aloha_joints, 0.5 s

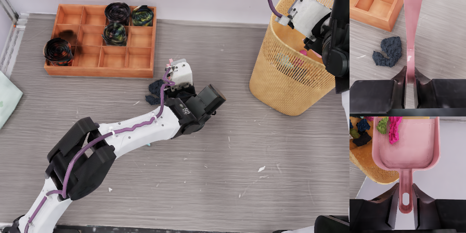R joints 2 92 109 -57 25 -62, 406 -387 365, 71 -38 -59, 44 -41 80, 25. L joints -51 133 102 -24 -56 -56, 432 -33 66, 84 27 -47, 35 -93 8, 10. Camera 4 -33 863, 40 1 -92, 5 -100 2
[-0.896, 2.325, 1.772, -0.425, -0.969, -0.973, 0.11, 0.039, 1.607, 1.907, -1.003, 0.435, -1.074, 0.29]

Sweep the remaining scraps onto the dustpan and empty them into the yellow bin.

[-0.850, 2.080, 1.354, -0.315, -1.002, -0.985, 0.00, 0.118, 1.564, 1.674, -0.781, 0.664, -1.508, 0.00]
